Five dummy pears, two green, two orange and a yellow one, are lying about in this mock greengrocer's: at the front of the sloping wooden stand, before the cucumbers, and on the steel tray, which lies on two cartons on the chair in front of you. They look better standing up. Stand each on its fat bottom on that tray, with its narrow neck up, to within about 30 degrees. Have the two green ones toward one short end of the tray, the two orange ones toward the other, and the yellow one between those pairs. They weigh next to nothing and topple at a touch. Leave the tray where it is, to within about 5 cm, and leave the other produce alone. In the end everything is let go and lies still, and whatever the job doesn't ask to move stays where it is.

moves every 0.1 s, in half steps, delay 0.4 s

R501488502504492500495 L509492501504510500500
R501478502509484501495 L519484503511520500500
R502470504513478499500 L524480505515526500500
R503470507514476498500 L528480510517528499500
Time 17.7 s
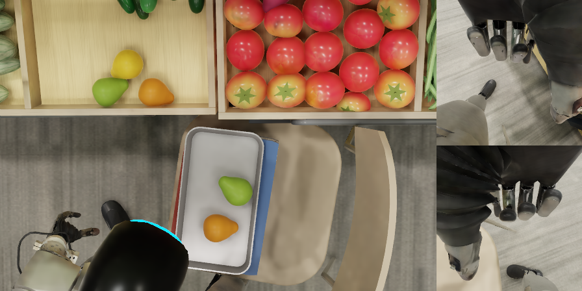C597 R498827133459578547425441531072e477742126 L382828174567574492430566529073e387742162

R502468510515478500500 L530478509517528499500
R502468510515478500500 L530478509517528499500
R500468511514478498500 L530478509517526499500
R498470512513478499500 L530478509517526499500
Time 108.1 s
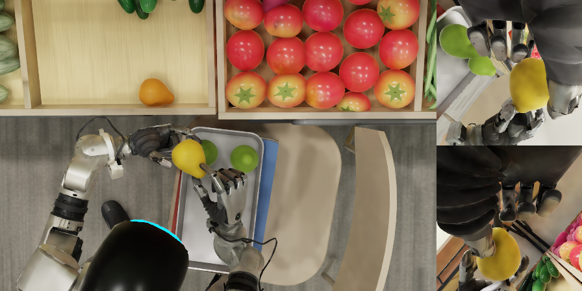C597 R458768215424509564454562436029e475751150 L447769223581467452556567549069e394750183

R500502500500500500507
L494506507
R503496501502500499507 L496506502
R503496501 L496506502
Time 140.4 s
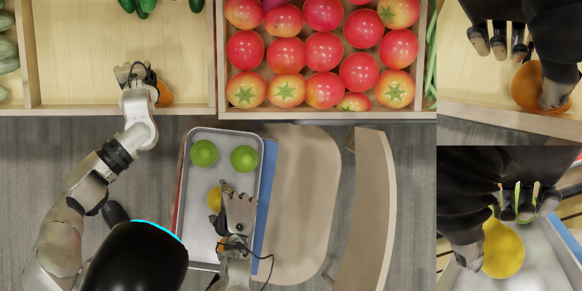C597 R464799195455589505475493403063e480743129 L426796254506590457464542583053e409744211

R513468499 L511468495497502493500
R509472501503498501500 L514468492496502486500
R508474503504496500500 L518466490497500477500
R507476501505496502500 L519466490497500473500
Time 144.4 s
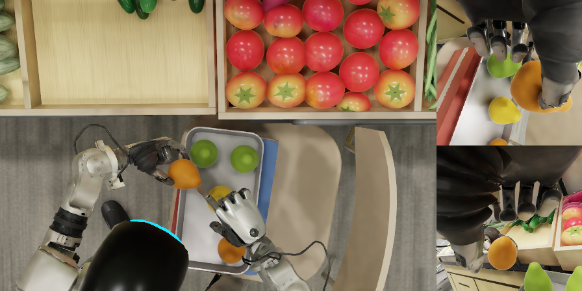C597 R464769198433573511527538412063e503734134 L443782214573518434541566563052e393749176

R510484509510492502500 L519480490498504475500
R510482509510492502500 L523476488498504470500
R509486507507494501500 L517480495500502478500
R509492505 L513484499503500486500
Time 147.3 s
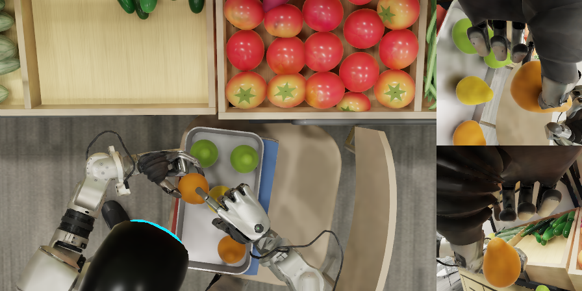C597 R464764201429569511536549421063e507734140 L449777209571493430562553557052e396750175

R491510504496496506500
R491510504497498503495
R493508503497500503495
R491510504499500503493
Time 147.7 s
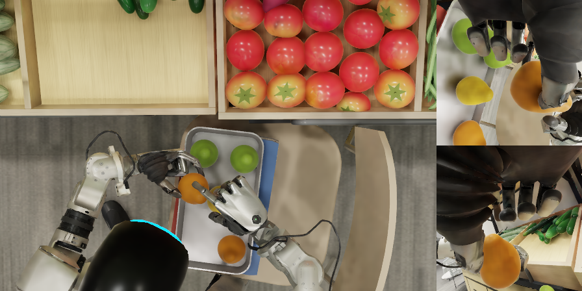C597 R462766203426566507536549420062e506737144 L449777209571493430562553557052e396750175

R493510503498498501493
R492508501
R492508501
R492508501
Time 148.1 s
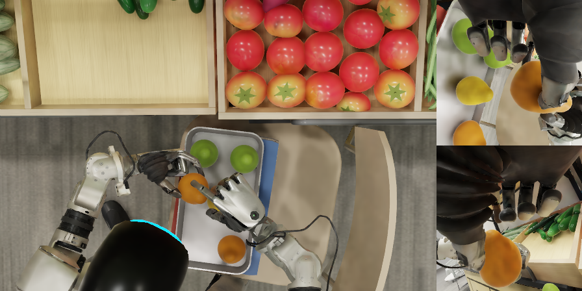C597 R461767204424565506535549420057e505738146 L449777209571493430562553557052e396750175

R493508503
R494506502
R494506502
R495506504
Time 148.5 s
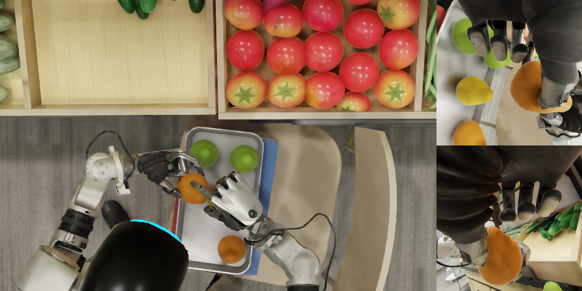C597 R460768204424565505536548420052e504739146 L449777209571493430562553557052e396750175

R495508504499500503500
R495508504
R494506502
R494504501
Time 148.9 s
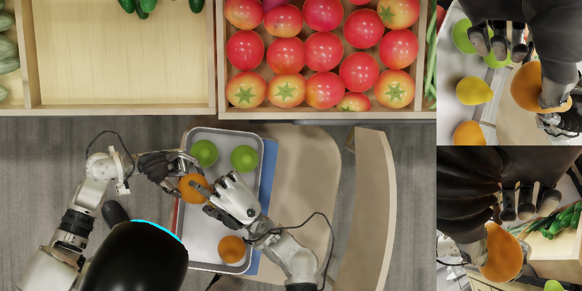C597 R459769204424565504536548420052e504740147 L449777209571493430562553557052e396750175

R494504501
R494506501
R494506502
R494504502
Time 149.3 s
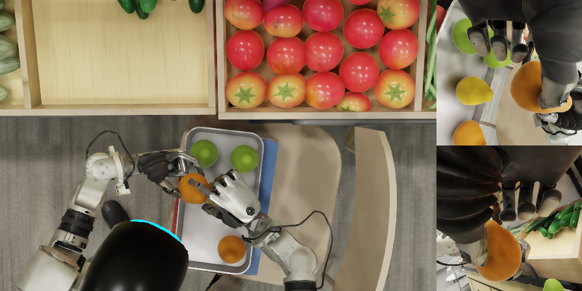C597 R459770205423564505536548420052e503740148 L449777209571493430562553557052e396750175

R494504502500500500495
R496502500500500500495
R496502502500500500493
R498502501500500500493
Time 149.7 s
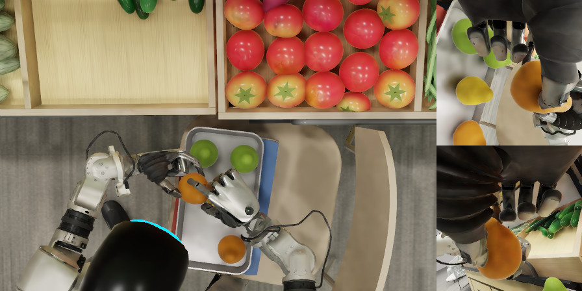C597 R459770205423564504536548420052e503741148 L449777209571493430562553557052e396750175

R498502501500500500493
R498500501500500500493
R499500503500500500493
R501500502500500500493
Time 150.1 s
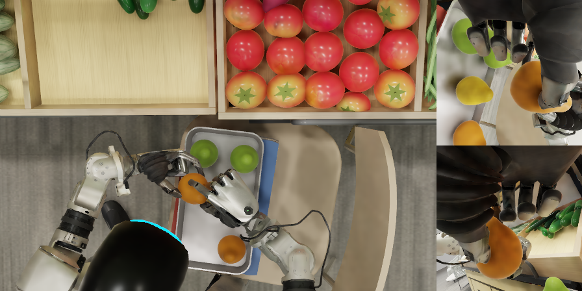C597 R458771205423564504536548420044e503741148 L449777209571493430562553557052e396750175

R501500502500500500495
R500500500500500500495
R500500500500500500507
hold
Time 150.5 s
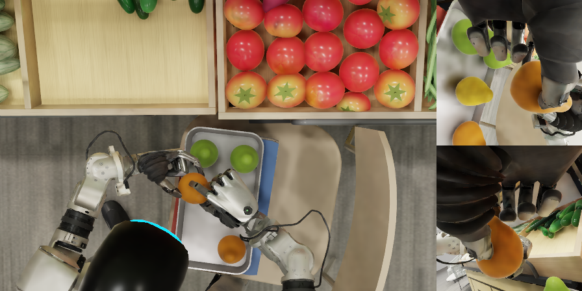C597 R458771205423564504536549420038e503741148 L449777209571493430562553558052e396750175

hold
hold
L502500499500500500524
L502500499500500500524
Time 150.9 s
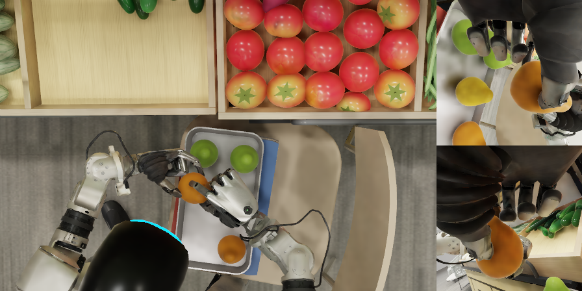C597 R458771205423564504536549420038e503741148 L449777209571493430562553558052e396750175

L501500502502498499510
hold
hold
hold
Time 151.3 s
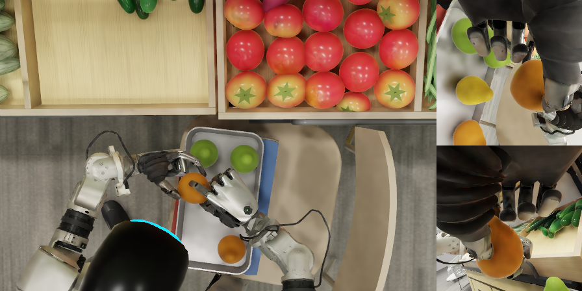C597 R458771205423564504536549420037e503741148 L449777209571492429563553557064e396750175

R499502498 L491502510
R498502496 L484502518
R498504494499500498500 L477502523
R497506488496500495500 L477502523
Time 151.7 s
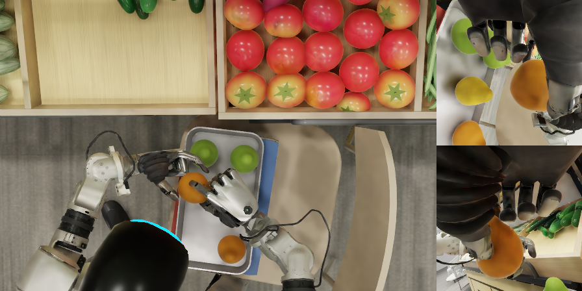C597 R458771205423564504536549420037e503741148 L450776209571493430563553558068e396750175

R495508483495500493500 L477502523
R495510478493500490500 L482502519498498501496
R496512476495500487500 L485502515
R496512476495498487500 L488500512
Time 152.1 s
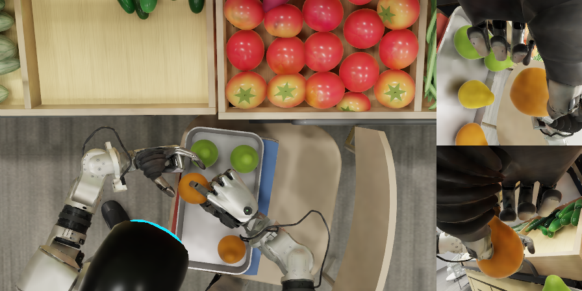C597 R458771204424564504536548420037e503741147 L447777211570493429563552557068e395750177

R494514475495498487500 L488500512
R495514472495498487500 L489500509
R495516472494498485500 L491500508
R495514472494498485500 L492498508
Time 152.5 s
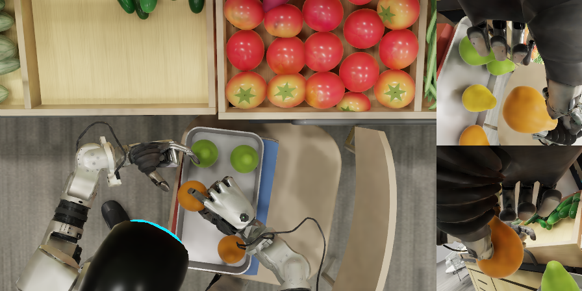C597 R457774200427569501539542418037e502740144 L445777213570493429563553557068e394750179

R493514473494500485500 L491498508
R493514473493500488500 L491498508
R495514474493498488500 L491500508
R495516472493498488500 L491500508
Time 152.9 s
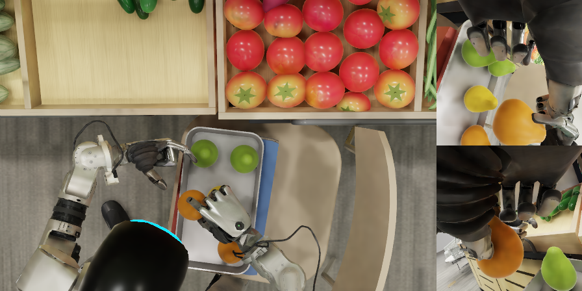C597 R456776195433574497542535416037e502739140 L444777214570493429563553557068e394750180

R491516469493498488500 L491500508
R491516469492498486500 L491498508
R489514468493498488500 L491498508
R489514470493498488500 L491498508
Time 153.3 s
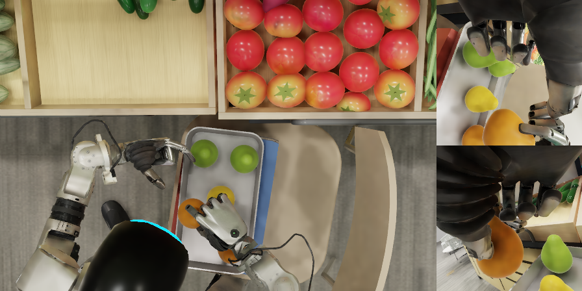C597 R455779191439579494544528415037e501738136 L443777214570493429563553557068e393750180

R489514470493498488500 L491500508
R490514472493498490500 L491500508
R488512472494498492500 L491500508
R489510474494498492500 L491498508
